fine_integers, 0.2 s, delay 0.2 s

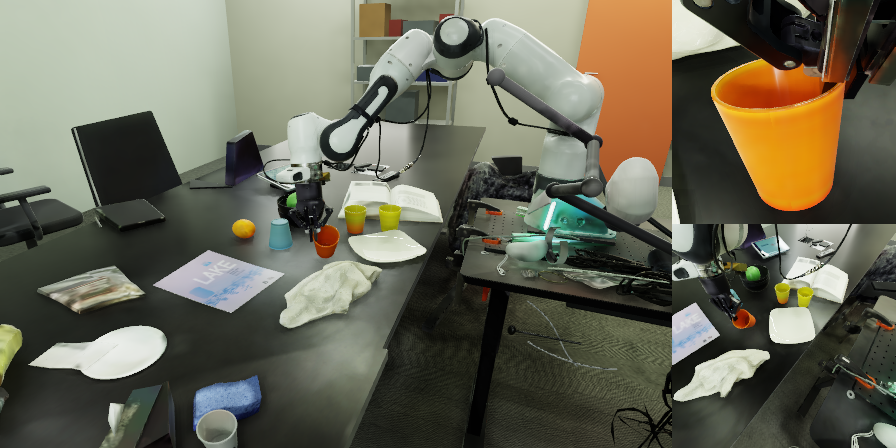R 622 223 91, -13 12 -98, 93 35 -8, 7. Camera 98 1264 614, 37 -85 -38, -92 -39 -1
62171,22289,9090,-17014,-24325,-367,660

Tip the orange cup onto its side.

61875,22079,9188,-18448,-27781,3045,0
